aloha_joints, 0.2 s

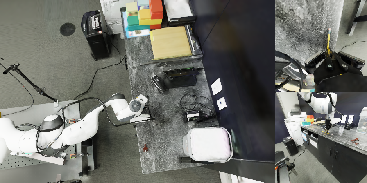R joints -9 75 42 -47 -35 119 -73, 801 180 28, 8 18 -98, -100 -2 -9, 6. Camera 768 -132 1427, 3 30 -95, 100 -10 0
[-0.152, 1.306, 0.736, -0.825, -0.609, 2.073, -1.266, 0.08]

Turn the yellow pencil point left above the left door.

[-0.145, 1.321, 0.734, -0.812, -0.622, 2.089, -1.290, 0.00]
